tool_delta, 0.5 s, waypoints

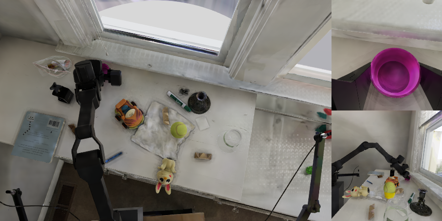R -275 1042 498, 4 65 76, 100 1 -6, 52. Camera 1072, -1 96 29, 100 1 0

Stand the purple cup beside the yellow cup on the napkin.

R508545387494500505486
